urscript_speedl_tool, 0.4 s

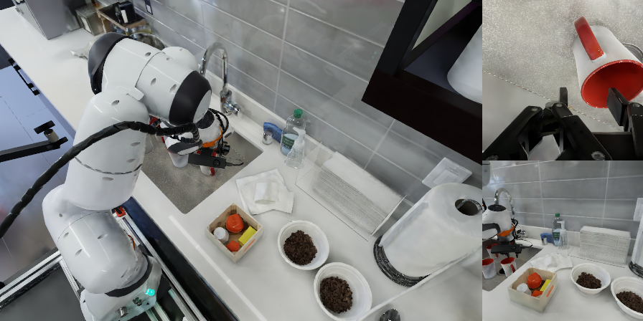R -110 893 721, 2 94 35, -98 -5 18, 47. Camera 1047, 0 79 61, 100 0 0

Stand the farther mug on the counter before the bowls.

speedl(in_tool([-0.003, 0.005, 0.112, 0.00, 0.00, 0.00]), a=5)
rq_move(122)
